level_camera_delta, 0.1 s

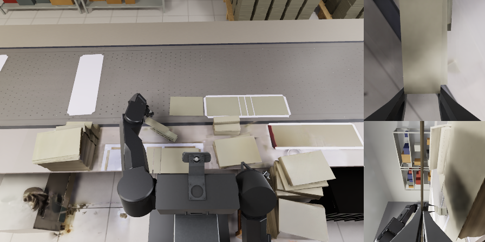R 320 1118 384, -30 -1 95, -1 100 1, 2. L -243 1204 720, 23 96 -14, -52 0 -86, 38. Camera 1249, -1 86 50, 100 1 0

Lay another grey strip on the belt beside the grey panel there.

R500500500500500500498 L500500500500500500495
